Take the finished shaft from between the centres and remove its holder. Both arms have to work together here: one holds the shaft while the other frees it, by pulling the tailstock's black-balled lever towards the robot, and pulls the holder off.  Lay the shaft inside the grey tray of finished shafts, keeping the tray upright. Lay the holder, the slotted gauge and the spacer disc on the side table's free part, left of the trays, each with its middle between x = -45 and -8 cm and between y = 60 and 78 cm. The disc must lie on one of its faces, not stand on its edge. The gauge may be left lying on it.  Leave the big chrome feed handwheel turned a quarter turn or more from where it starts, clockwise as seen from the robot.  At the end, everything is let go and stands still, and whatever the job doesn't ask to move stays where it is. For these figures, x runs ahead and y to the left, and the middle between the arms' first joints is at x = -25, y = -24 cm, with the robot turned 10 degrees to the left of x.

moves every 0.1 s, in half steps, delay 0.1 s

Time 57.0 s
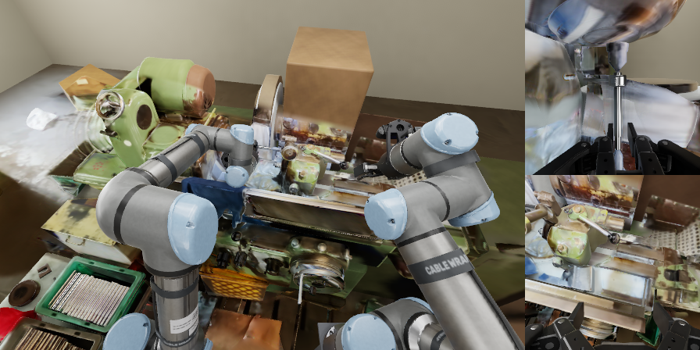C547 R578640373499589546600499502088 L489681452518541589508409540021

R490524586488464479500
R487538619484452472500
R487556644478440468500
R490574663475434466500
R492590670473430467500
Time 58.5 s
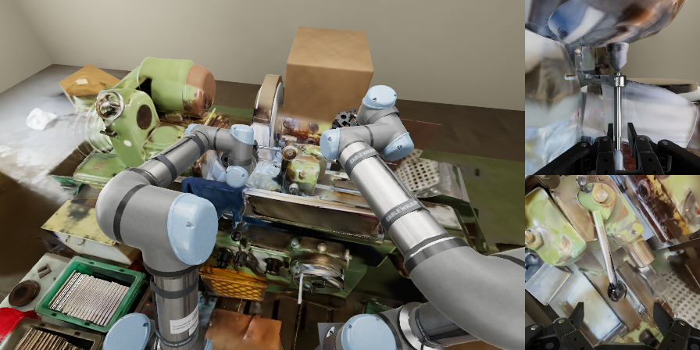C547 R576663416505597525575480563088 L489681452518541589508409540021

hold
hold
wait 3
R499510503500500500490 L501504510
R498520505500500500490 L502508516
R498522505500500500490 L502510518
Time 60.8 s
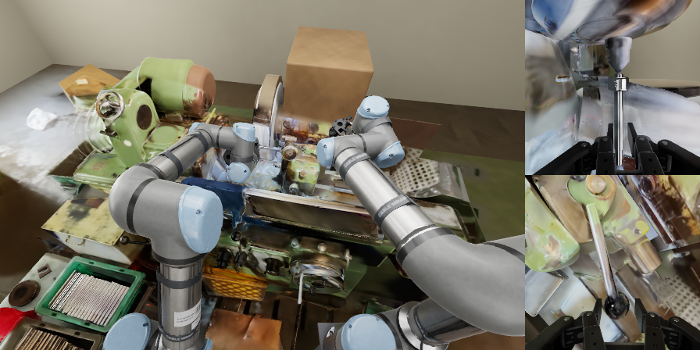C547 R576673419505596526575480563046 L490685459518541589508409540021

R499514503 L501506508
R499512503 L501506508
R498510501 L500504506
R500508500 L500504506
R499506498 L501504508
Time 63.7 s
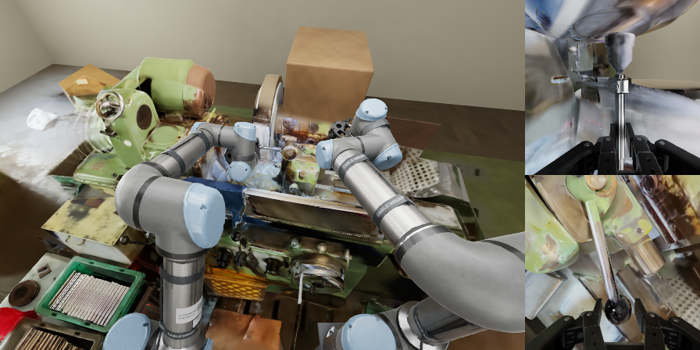C547 R576675420505597526575480563046 L491686463518541589508409540016

L500500500500500500484
L500500500500500500484
hold
L500498500502500499488
L500498500502500499488
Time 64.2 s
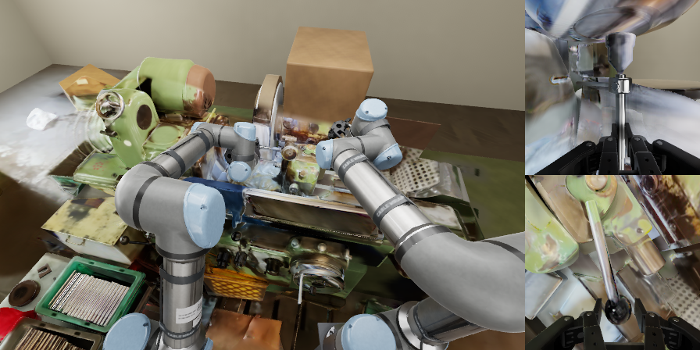C547 R576675420505597526575480563046 L491686463518541589508409541012

L500498500502500499488
hold
hold
hold
hold
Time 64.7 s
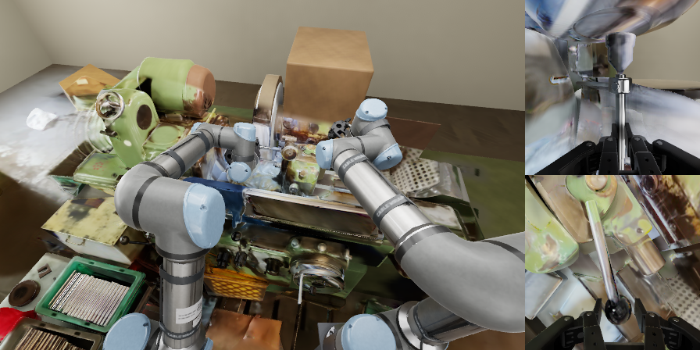C547 R576675420505597526575480563046 L491686463518541590508409540012

R493500492501504502500
R485500482499508503500
R483500483499508503500
R479500476501510502500
R473500471501512504500
R477500476501510502500
R474500473501512504500
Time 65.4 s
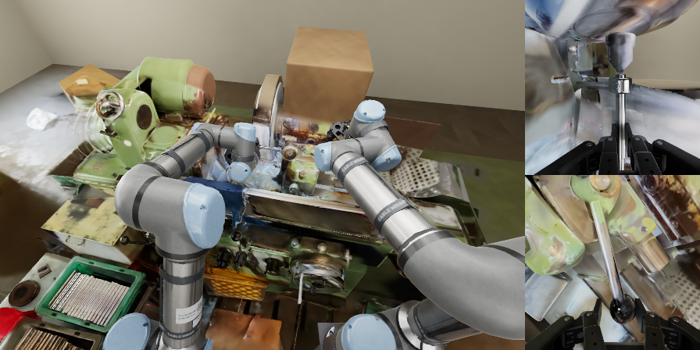C547 R573675416505597526578481559046 L491686463518541590508409540012

R470500475499514504500
R475500477499510504500
R470500476499512504500
R468500475499512504500
R474500480501510502500
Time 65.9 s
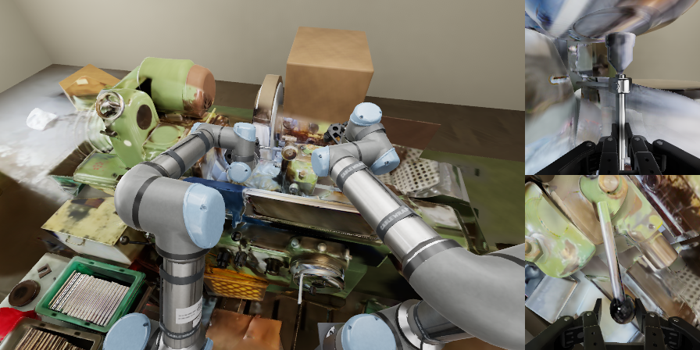C547 R570675413504597525582482554046 L491686463518541590508409540012

R469500479501512502500
R467502478501512504500
R472502480501510504500
R467502480501512504500 L502500499
R465500478499514504500 L504500501
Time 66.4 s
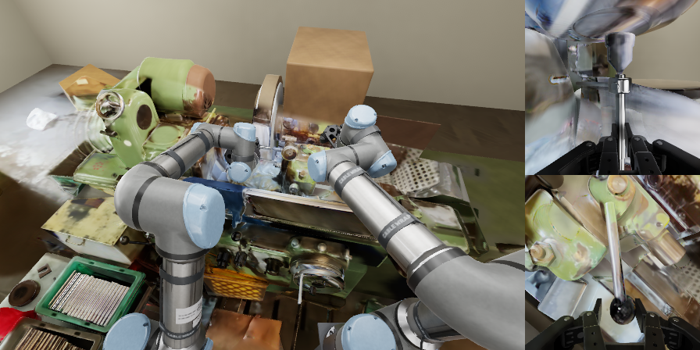C547 R565675410505597526586483549046 L491686463518541590508409540012

R471500483499510503500 L504500501
R466500482499512503500 L508500499
R464500483499512504500 L510500499
R469500485501510504500 L508502499
R466500487501512504500 L508504499
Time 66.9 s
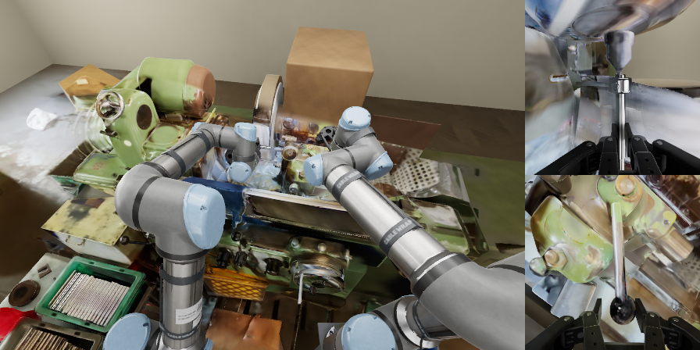C547 R561675408505597525589484543046 L491686462518540590508409540012

R461500486501512504500 L510504499
R468500488501510502500 L508504499
R464500487501512504500 L506504500
R462500488499514504500 L504506501
R469500490499510504500 L503506501
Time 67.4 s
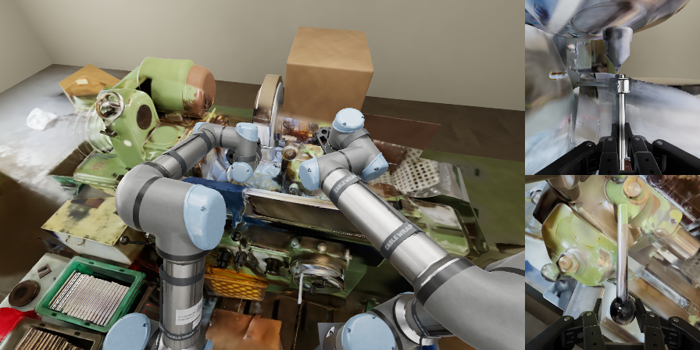C547 R556675406505597526592486537046 L492686462518540590507408539012

R476502493499508503500 L503506501
R485502495 L502504499
R490502497 L500500494
R495500498 L499498490
R495500498 L495490480
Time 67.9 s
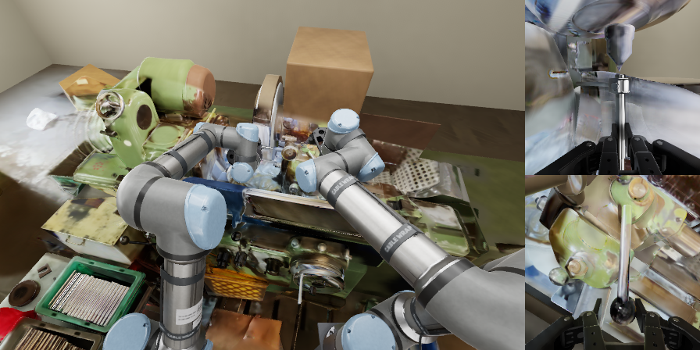C547 R553675406505597525593487534046 L493686462518541590508409540012

R497500497 L494482472
R509500501500496500500 L492474467
R520500503499492498500 L491472463
R523500505499490498500 L493476468
R530500506499488498500 L492476467
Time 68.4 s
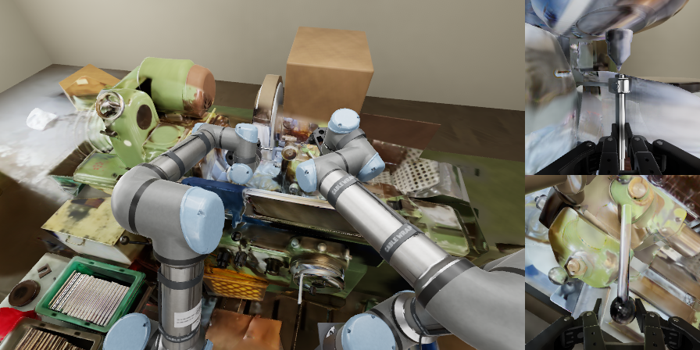C547 R555675406505597525592486536046 L492684458518541590508409540012

R533500510499486496500 L492476467
R529500509499488498500 L493478473
R532500512499488498500 L492476471
R534500513499486498500 L493476468
R527500512499488498500 L493480473
